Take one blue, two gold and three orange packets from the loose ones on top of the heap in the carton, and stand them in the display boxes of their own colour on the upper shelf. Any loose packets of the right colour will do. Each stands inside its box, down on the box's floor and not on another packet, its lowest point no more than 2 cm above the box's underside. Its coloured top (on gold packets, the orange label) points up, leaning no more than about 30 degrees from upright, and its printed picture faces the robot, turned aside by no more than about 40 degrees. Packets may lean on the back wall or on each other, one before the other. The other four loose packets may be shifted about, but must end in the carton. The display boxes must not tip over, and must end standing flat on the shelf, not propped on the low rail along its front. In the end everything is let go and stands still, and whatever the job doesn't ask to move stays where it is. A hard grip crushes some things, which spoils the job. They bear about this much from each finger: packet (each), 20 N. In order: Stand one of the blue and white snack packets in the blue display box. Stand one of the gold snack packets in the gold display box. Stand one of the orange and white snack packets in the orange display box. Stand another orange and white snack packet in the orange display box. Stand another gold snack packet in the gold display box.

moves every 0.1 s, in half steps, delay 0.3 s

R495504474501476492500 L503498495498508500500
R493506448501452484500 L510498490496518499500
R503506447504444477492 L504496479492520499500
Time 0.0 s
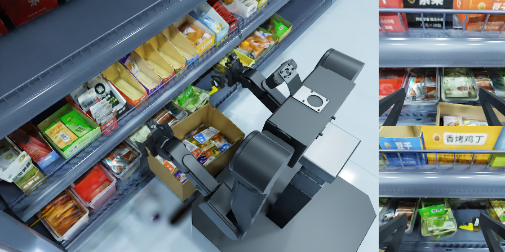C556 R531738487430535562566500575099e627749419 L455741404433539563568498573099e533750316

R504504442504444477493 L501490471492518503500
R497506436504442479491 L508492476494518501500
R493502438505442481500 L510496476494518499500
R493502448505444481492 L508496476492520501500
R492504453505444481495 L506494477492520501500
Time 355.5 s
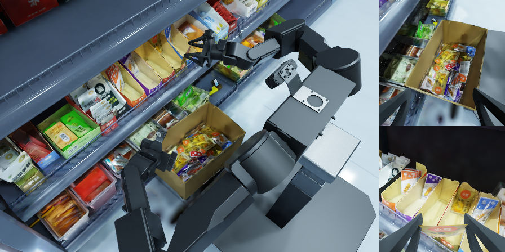C556 R495690467405514528526481595057e602685493 L477730381533563570589503455083e472678277

R500494510 L518502501
R500494510 L518502501
R500494510 L514502500
R499496508 L508502501
R501498504 L504502501
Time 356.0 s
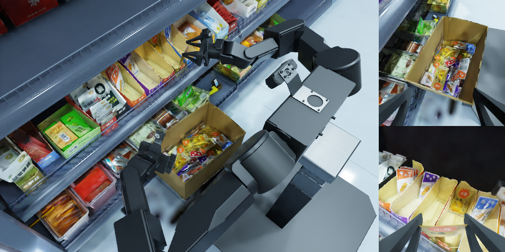C556 R494691469405514529526481595057e602685493 L477730379533564569589502455083e472675275

hold
hold
hold
hold
R490502512
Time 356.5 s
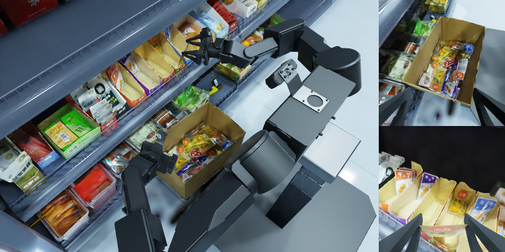C556 R493690469405514529527481595057e602684493 L478730379534564569589501454083e472676275

R482502524
R476506535500506500500
R475508533498506498500
R473520521495502495500
R474520515495500495500
R475522517493500493500
R473520519493500493500
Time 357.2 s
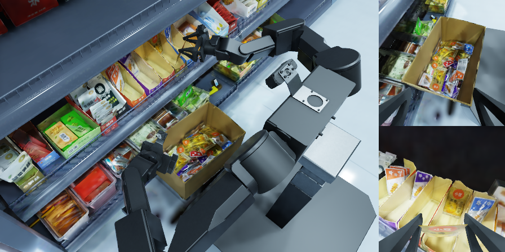C556 R490692476406516531528482594057e601684493 L478730379534564569589501454083e472676275

R464512529490500492500
R457506534488500488500
R455496543488502488500
R454494541488502488500
R454498541488502488500
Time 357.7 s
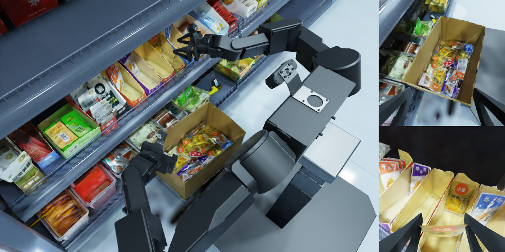C556 R484698480408526528526487596057e598684493 L478730379534564569589501454083e472676275

R452500541487502486500
R455502543487506486500
R456500540490510488500
R472502523493508493500
R478504514493512493500
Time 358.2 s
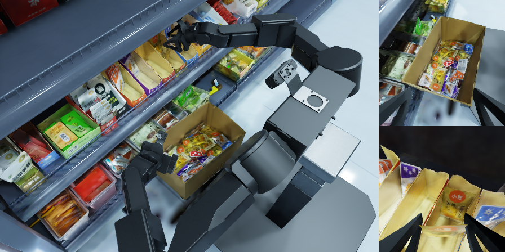C556 R473697491413542525526496597057e590678493 L478730379534564569589501454083e472676275

R480510514492518489500
R478504504495510495500
R478504502495510495500
R486512511494514491500
R479508508495514493500
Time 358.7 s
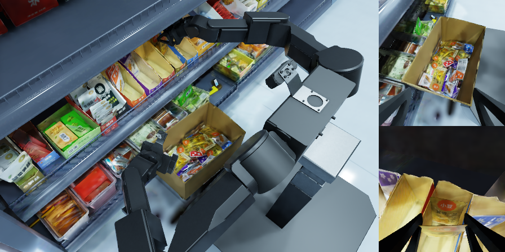C556 R468698497419549531536500593057e583676491 L478730379534564569589501454083e472676275

R483504497497506496500
R487510496497506494500
R490514502497510492500
R482510501497510492500
R482508499495510493500
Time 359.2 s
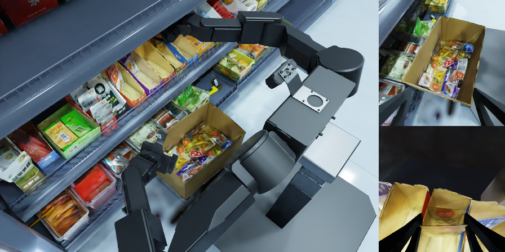C556 R465698500424554537545502589057e577674489 L478730379534564569589501454083e472676275

R486508500497508494500
R491506497
R497508494
R497508492
R497506492
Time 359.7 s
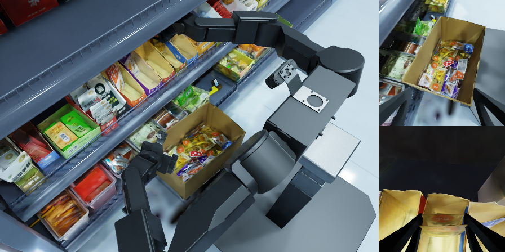C556 R463699502430558542553503585057e572673487 L478730379534564569589501454083e472676275

R497506492
R497504492
R497502494
hold
hold
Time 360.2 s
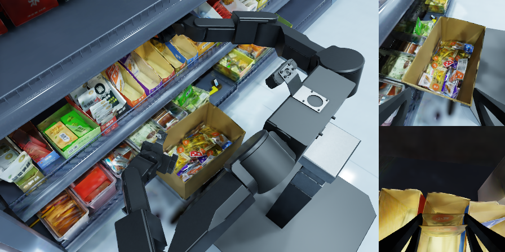C556 R463700501431559542553503585057e571673487 L478730379534564569589501454083e472676275

hold
R500502498500500500514
R500502498500500500510
R500502498500498500506
hold
hold
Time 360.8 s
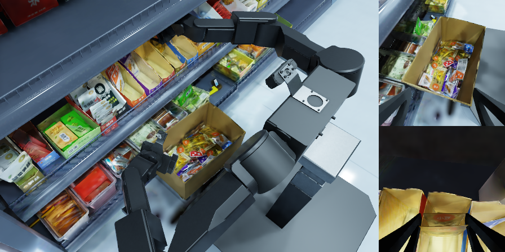C556 R463700501431559542553503585063e571673487 L478730379534564569589501454083e472676275

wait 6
R511490492503500506500
R524480484508502513500
R538472471511498516500
R543484454509492515500
R549488443509490515500
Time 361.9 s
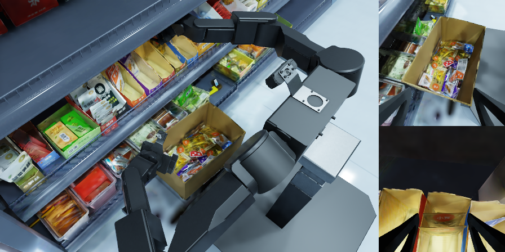C556 R464698501430557543554502584066e572673487 L478730379534564569589501454083e472676275

R552488436509490515500
R550490436506488513500
R549490434506486513500
R554490438506488513500
R554492440506490511500
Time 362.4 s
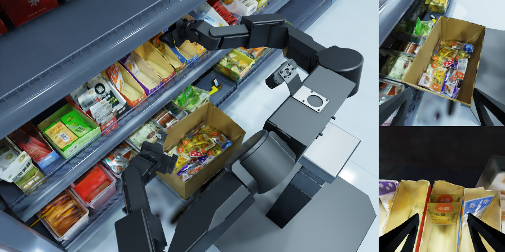C556 R474694492423544546552502586066e581677490 L478730379534564569589501454083e472676275

R552494438506488511500
R552494436506488511500
R551496444506490509500
R533500458503492506500
R529498466503494506500
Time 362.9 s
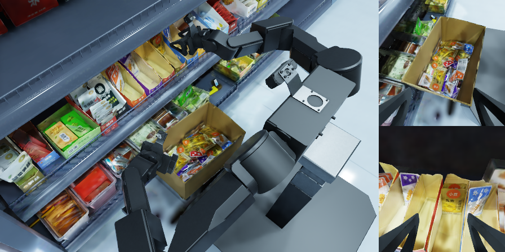C556 R485691480416532543545501589066e589681492 L478730379534564569589501454083e472676275

R529498470503494506500
R531502470503494506500
R526502477503496504500
R520502478500496502500
R519498482e512514498
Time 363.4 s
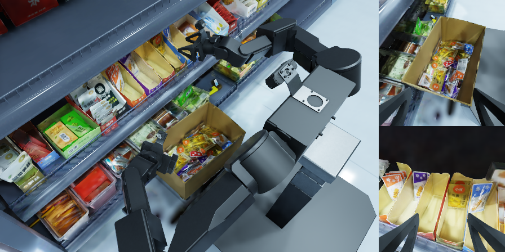C556 R492689472412526540541500591066e593683492 L478730379534564569589501454083e472676275

R518502485500496502500
R518504485498496502500
R518498489501498504500
R516492489
R511500492
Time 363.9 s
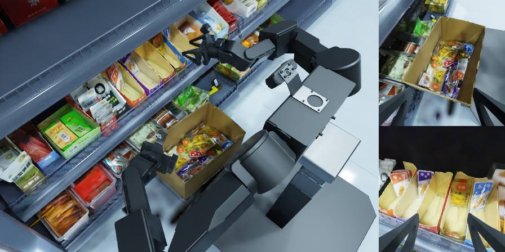C556 R496690468411524538539499592066e595685492 L478730379534564569589501454083e472676275

R507502495
R508504497
R508504497
R508502497
R506502499
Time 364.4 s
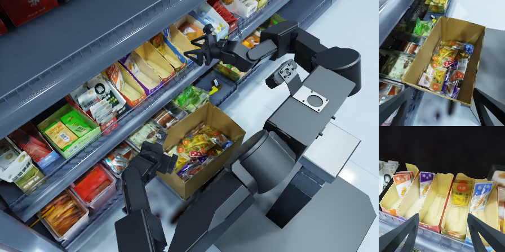C556 R497689467410521538538500592066e596686492 L478730379534564569589501454083e472676275

R502502500
hold
hold
hold
hold
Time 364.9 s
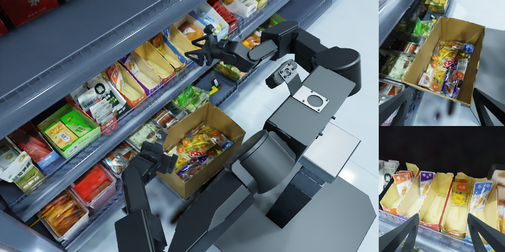C556 R498689466410522537538500592066e596686492 L478730379534564569589501454083e472676275

hold
hold
hold
hold
hold
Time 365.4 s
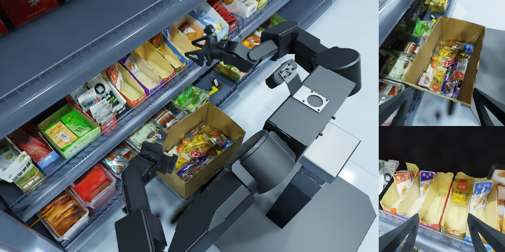C556 R498689466410522537538500592066e596686492 L478730379534564569589501454083e472676275

hold
hold
hold
hold
hold
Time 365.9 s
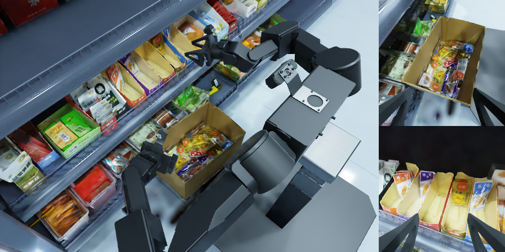C556 R498689466410522537538500592066e596686492 L478730379534564569589501454083e472676275

done
